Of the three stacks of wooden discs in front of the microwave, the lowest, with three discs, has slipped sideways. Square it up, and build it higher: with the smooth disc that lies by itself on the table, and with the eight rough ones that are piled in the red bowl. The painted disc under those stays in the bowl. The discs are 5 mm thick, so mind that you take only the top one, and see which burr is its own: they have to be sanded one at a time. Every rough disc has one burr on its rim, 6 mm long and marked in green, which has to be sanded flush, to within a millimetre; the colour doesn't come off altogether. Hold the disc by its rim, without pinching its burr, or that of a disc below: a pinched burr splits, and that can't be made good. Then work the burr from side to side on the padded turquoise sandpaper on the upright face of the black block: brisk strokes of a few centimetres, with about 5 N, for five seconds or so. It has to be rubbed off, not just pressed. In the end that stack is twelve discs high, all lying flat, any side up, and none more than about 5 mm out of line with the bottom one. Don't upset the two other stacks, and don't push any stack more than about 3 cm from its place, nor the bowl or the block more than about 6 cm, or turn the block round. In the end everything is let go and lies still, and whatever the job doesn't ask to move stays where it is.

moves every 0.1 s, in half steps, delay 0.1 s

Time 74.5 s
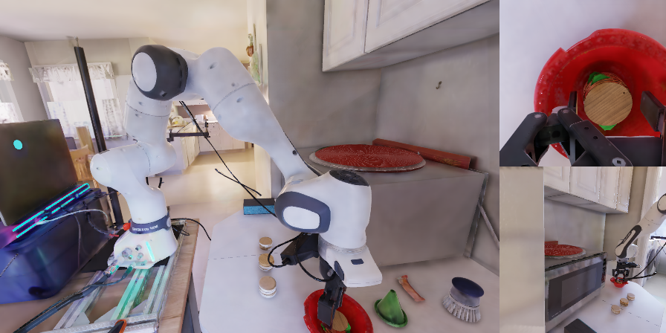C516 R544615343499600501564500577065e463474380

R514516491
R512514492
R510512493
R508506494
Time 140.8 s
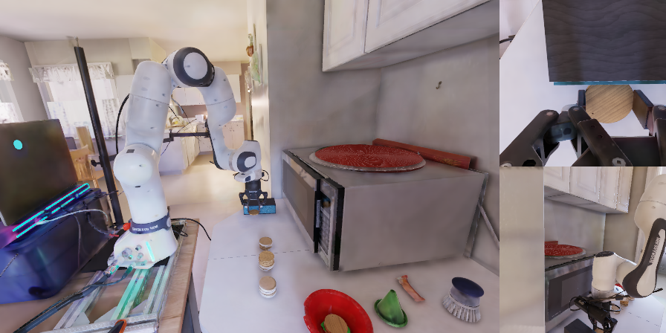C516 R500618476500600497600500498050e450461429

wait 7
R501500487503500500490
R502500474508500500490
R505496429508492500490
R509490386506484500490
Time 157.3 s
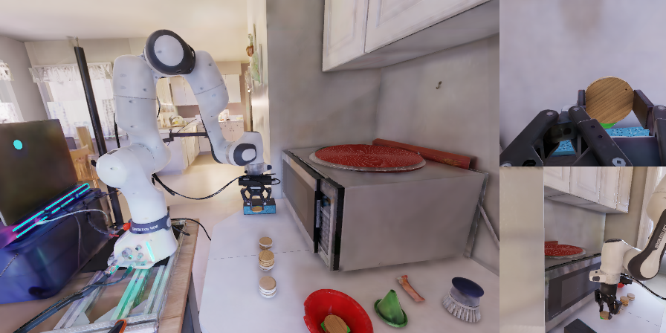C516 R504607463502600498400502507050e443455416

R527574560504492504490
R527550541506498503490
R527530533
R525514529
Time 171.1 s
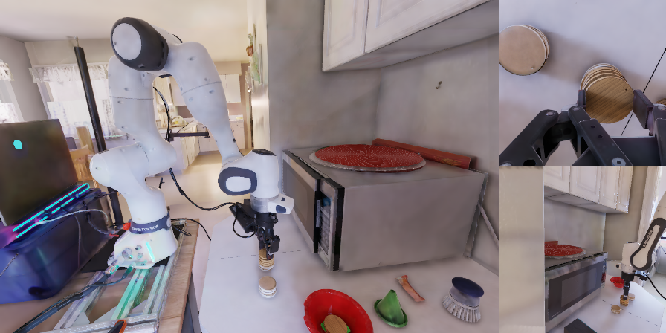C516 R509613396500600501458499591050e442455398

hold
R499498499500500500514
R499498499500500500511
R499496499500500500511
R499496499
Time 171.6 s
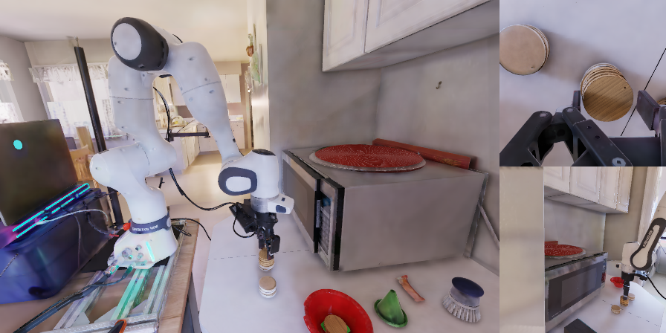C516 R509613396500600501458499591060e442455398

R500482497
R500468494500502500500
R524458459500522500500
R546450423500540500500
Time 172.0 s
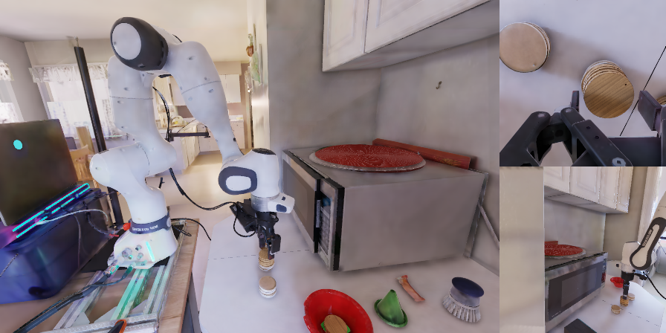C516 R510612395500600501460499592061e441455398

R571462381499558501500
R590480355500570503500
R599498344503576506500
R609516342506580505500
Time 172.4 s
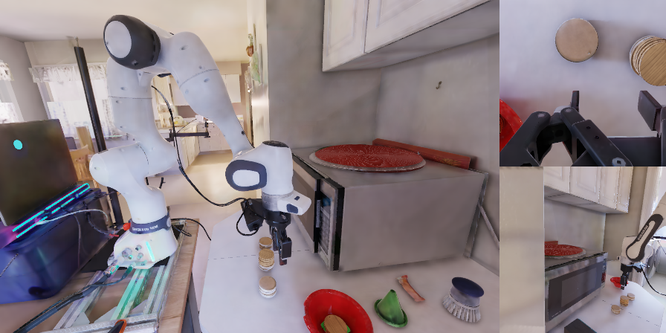C516 R521604378503600499486502599061e441455396

R612528345506578505500
R614534349506578505500
R603538370506568505500
R591538389506560505500
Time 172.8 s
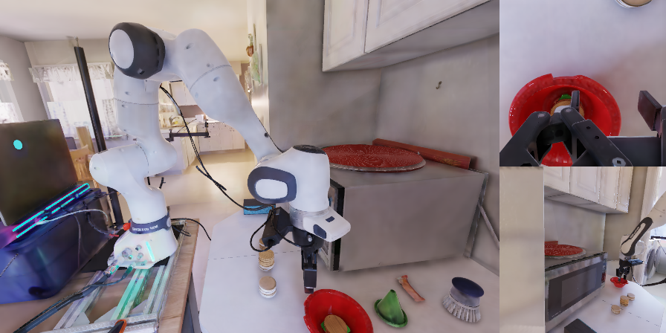C516 R536605354503600498525501597061e450462386

R568540429506544505500
R548542460506530505500
R528534487506518505500
R516522501506510505500
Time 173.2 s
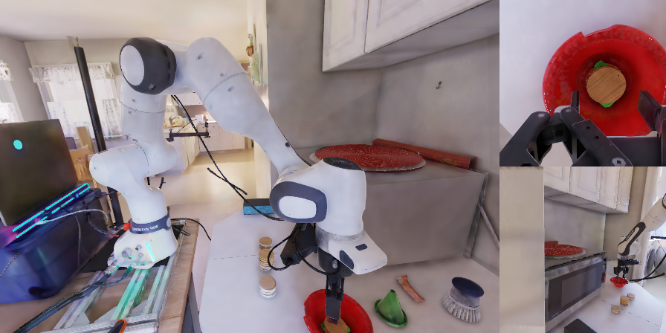C516 R545609341502600498545501590061e458470379

R507512507504506504500
R503506508504504504500
R500504508504504504500
R500504508504504504500
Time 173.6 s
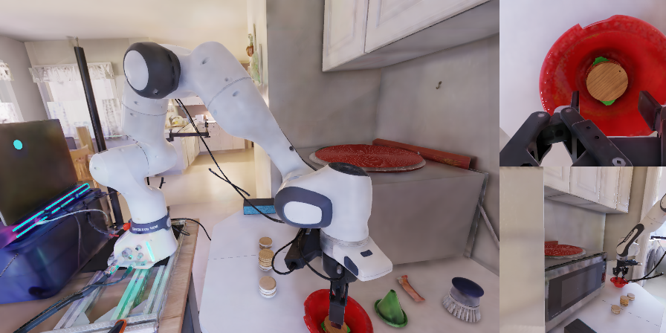C516 R546611341502600499546500589061e460472378

R502504507503504503500
R502504504
R501504501
hold
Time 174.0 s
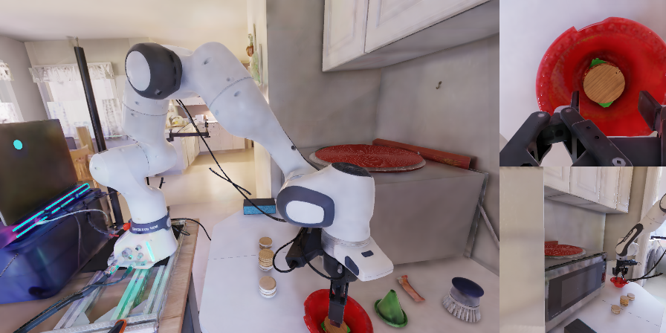C516 R546611342500600500548500588061e461473379

hold
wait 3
R499520501500492500500e507510493
R499558501500478500500e520530481
R499578501500472500500e527540476
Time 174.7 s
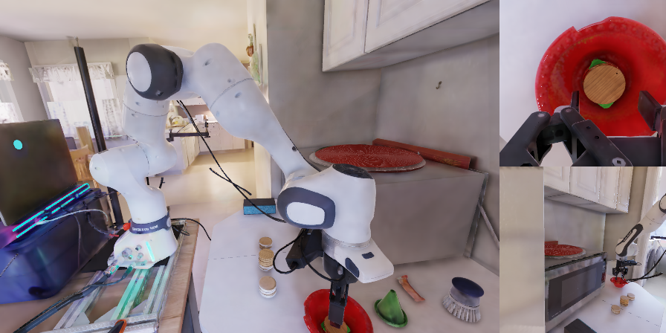C516 R546612342500600501547500588061e461474378

R501568499499476499500e525536479
R507544493497484497500
R509518490496488496500
R511502488496490496500
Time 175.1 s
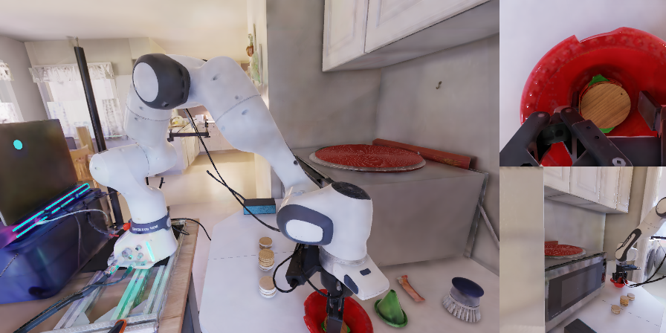C516 R545621343498600502540499591061e465478376

R508496488496492496500
R505498491496492496500
R503500494496494496500
R498502496
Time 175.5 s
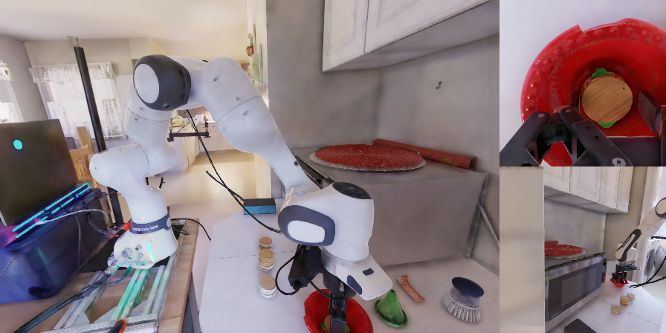C516 R546621342499600501538500593061e465478376

R496502499
R494502500
R494502500
R494500500
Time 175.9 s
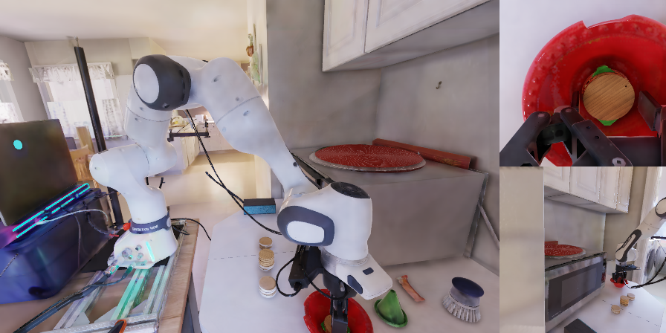C516 R546621342500600500536500593061e465478376

hold
hold
hold
R500496503
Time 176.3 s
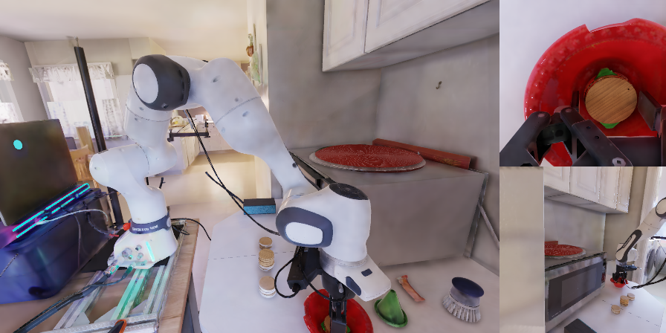C516 R546622342500600500537500593061e465478375

R500496503
R500496503
R500496503
R500496503
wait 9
R500500500501500501474
R500500500501500501474
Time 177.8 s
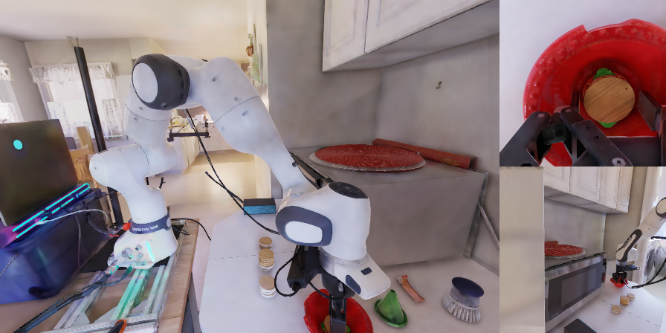C516 R546621342500600500536500593059e464478376

R500500500501500501478
R500500500501500501485
R500500500501500501485
R500502500501500501485
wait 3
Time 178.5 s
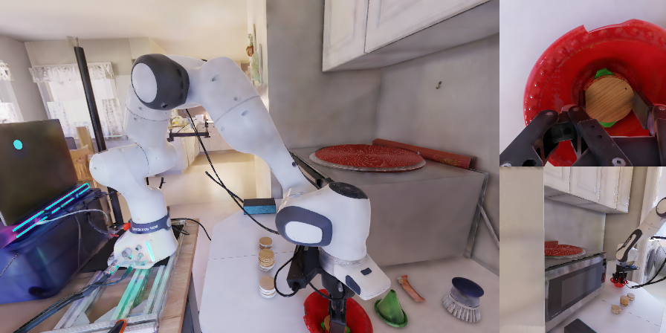C516 R546621342500600500537500593050e464478375

hold
R503486500
R504470498500498500490
R495432512500480500490
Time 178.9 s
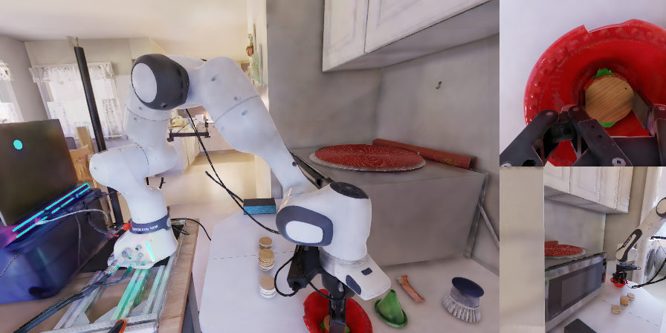C516 R546621342500600500536500593050e464477376

R484396526500464497490
R449404570500448497490
R410426610499436499490
R377460645499430501490
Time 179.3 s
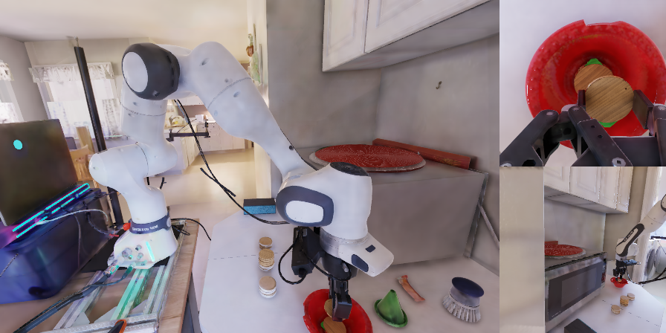C516 R545610346500600501518499598050e458471378

R362480659497428500490
R364490660496426496490
R366492654495426493490
R376490653495424493490
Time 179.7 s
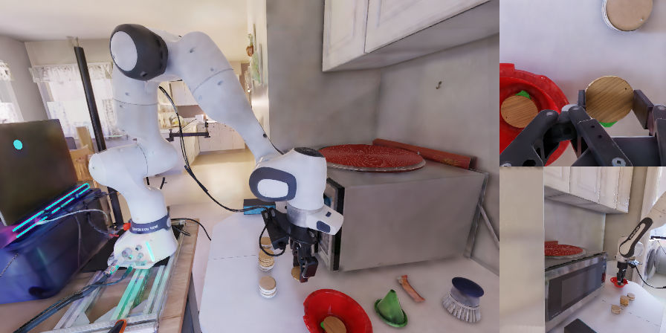C516 R529607371497600503481497598050e448461388

R386486654495426493490
R403484658495426493490
R418484663497428492490
R439486670497428492490
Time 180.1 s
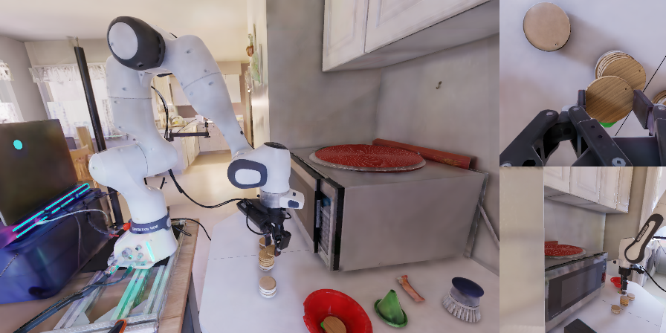C516 R513608397496600502444496583050e440454399

R454486675498428490490
R476488677498428490490
R492490680498428490490
R508492681501428490490
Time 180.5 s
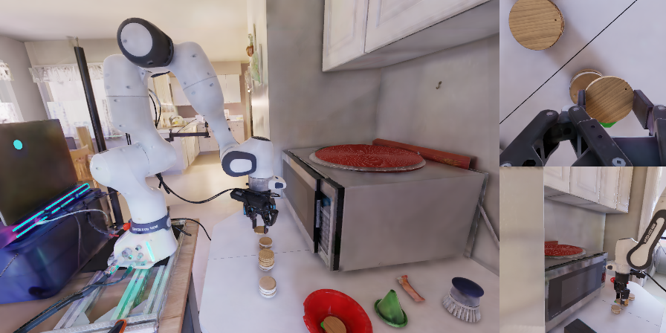C516 R505607424496600501417496556050e435452409

R516494683502426491490
R522514683504428496490
R522536683504430498490
R518564655506452503490
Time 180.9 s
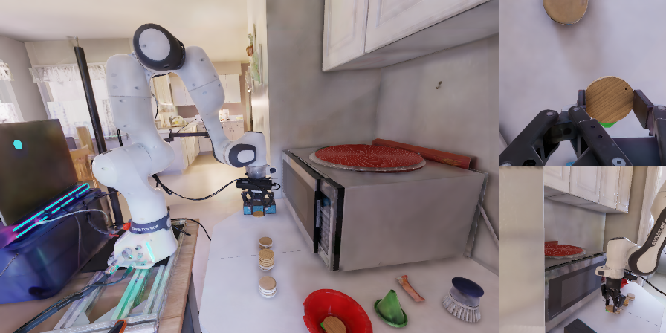C516 R505605451501600498402501518050e438453414

R515584628507470504490
R514582589506488505490
R513572563504496504490
R512548543
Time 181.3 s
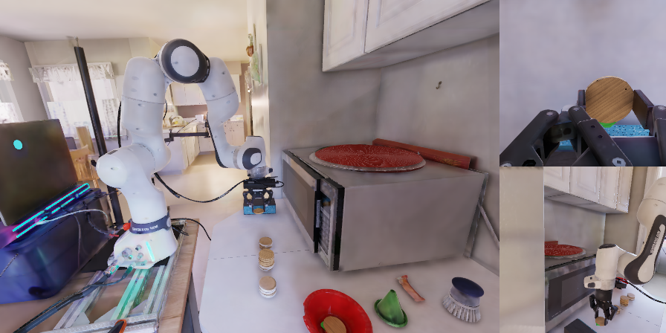C516 R506613467500600498400500500050e452460414

R513528531
R511514521
R509508517
R508508515
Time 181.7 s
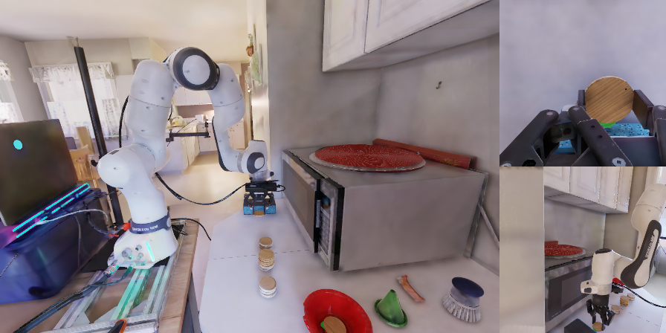C516 R507617470498600499400498499050e458463415

R506508514
R505508513
R503506511
R502504507
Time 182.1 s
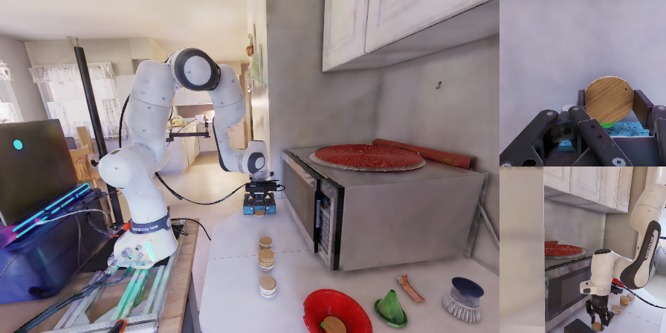C516 R507617471499600499400499500050e458464415

R502502504
hold
hold
hold
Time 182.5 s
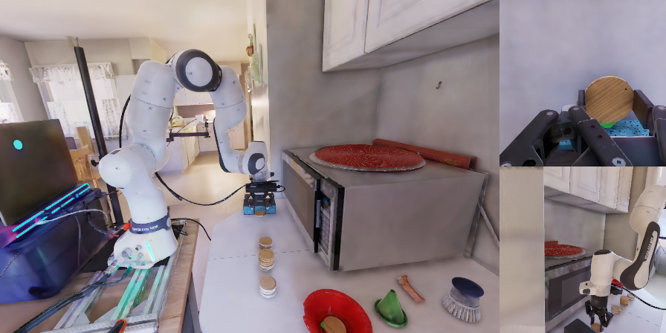C516 R508618472500600500400500501050e459464416

hold
R475500510
R451500520
R483502522
R521500516
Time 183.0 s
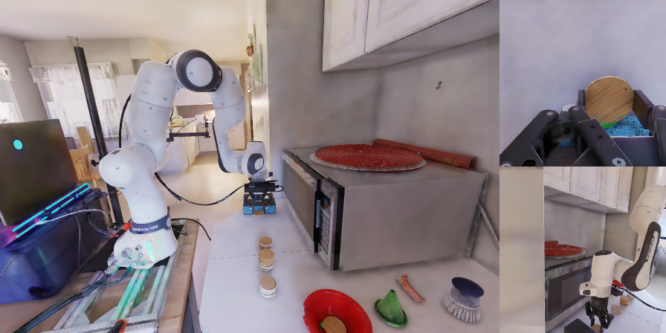C516 R506618474500600500400500501050e459465416

R561496513
R567496516
R523498519
R470502521
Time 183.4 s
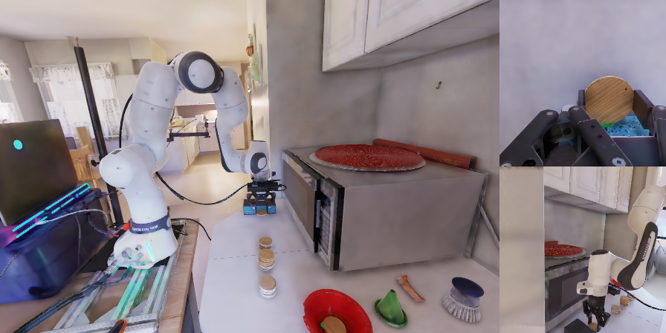C516 R511618474501600499400501502050e460465417

R427500523
R422498523
R464494524
R517488523
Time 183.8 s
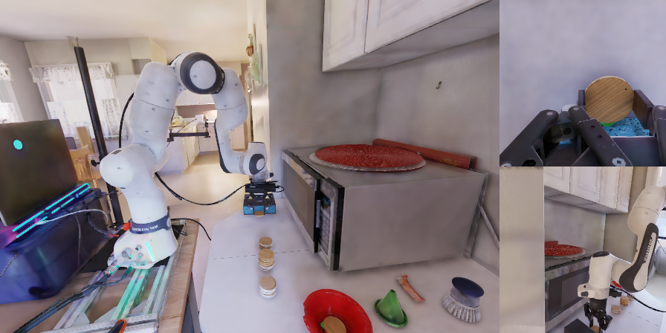C516 R506620474499600499400499501050e461466417

R556488524
R563488526
R525490526
R474494528
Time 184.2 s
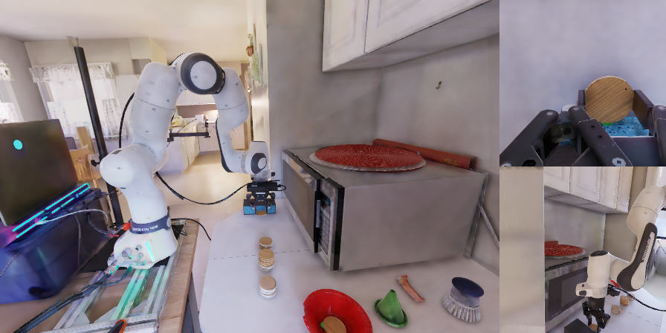C516 R510619475500600498400500502050e461466417

R435494527
R428494529
R464492527
R512488525
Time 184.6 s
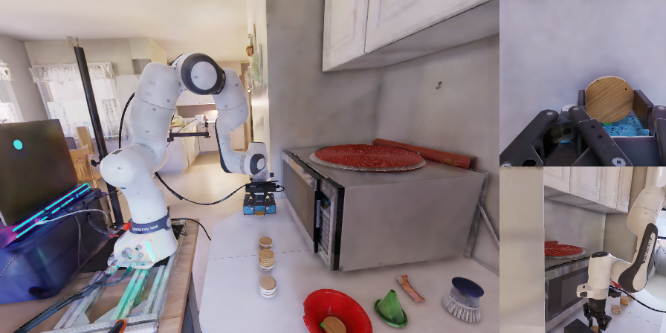C516 R507620475499600498400499502050e461466417

R552486526
R561486526
R524488527
R476492527507498501490
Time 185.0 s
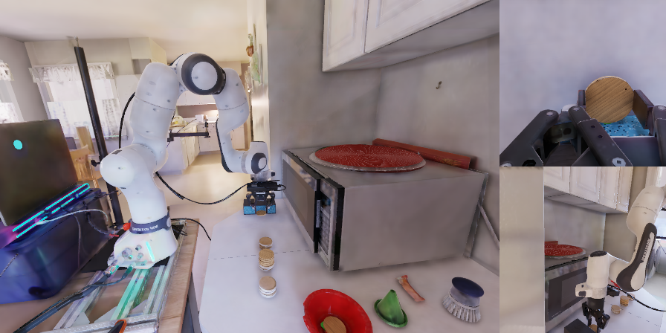C516 R510619475500600498400500501050e461466418

R436492525507498501490
R427492526506498503490
R464490524
R512486522
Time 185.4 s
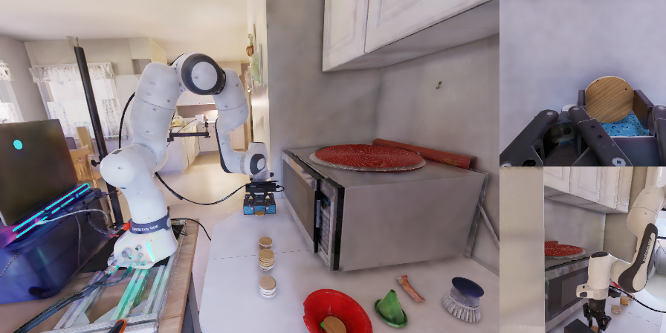C516 R507620475499600498400499501050e461466418

R552486523
R560486523
R522488526
R474492525
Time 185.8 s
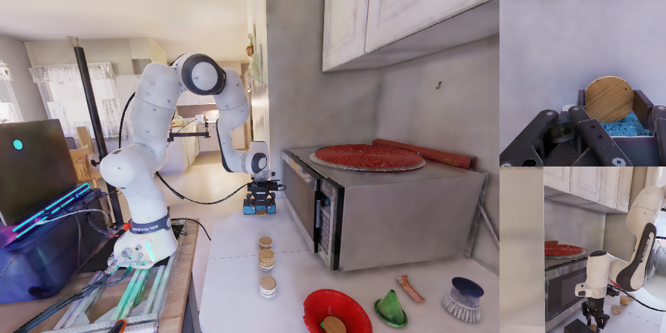C516 R510619475500600498400500501050e461466417

R433494526
R425494526
R463492526
R511486524
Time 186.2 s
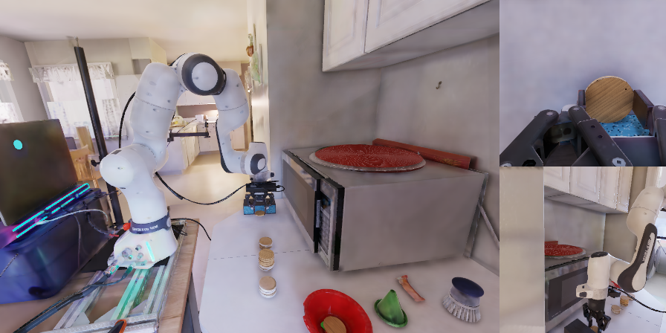C516 R507620476499600498400499501050e462467417

R551486525
R561486526
R524488527
R474492528
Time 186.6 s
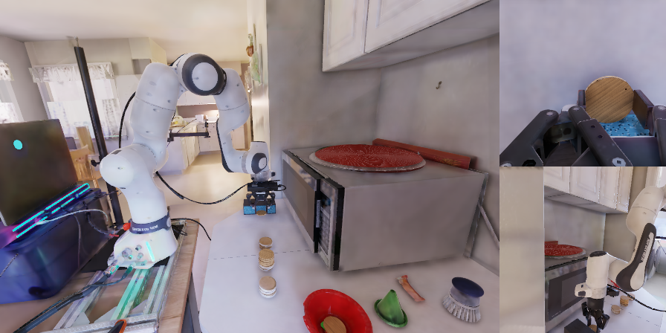C516 R510619476500600498400500501050e462467417

R435492530
R426492530
R463490528
R510486528
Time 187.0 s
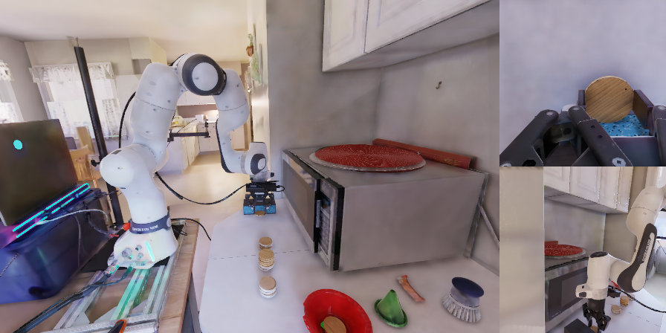C516 R507620476499600498400499502050e462467417

R549486529
R558486529
R524488530506498497490
R483490530506498500490
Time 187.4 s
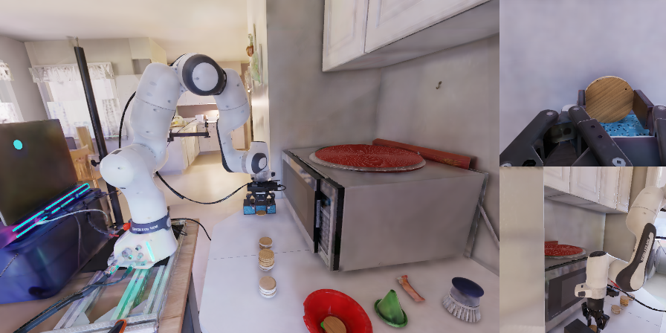C516 R510619476499600498400500502050e462467417

R455492532506498500490
R439492531506498500490
R429490530506498500490
R449488529
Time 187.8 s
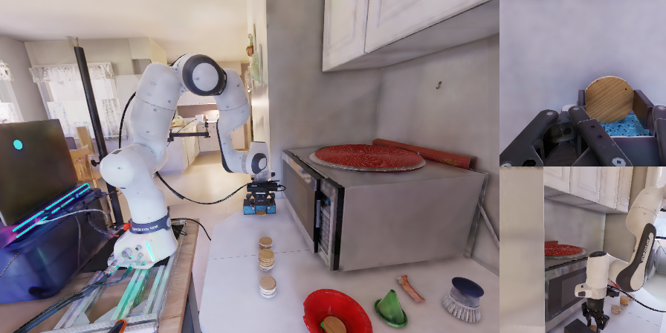C516 R508620476499600498400499502050e462467417

R470486530
R487486529
R496486529
R501486528
R507486528
R513486528
R515486528
R515486528
R515486528
R514486526
R514486526
R500500500500500500490
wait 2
